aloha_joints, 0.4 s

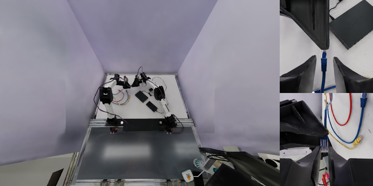R joints 28 150 132 -26 -61 50, 436 111 130, -10 94 -33, 5 -32 -94, 11. L joints -3 118 91 -44 68 68, 426 143 132, 9 -93 -36, -100 -9 1, 31. Camera -171 11 954, 52 0 -86, -1 -100 -1
[-0.045, 2.056, 1.590, -0.770, 1.178, 1.193, 0.35, 0.484, 2.610, 2.310, -0.460, -1.064, 0.864, 0.12]

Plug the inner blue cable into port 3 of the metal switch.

[-0.012, 2.079, 1.500, -0.586, 1.317, 1.135, 0.35, 0.511, 2.514, 2.223, -0.419, -1.040, -0.011, 0.00]
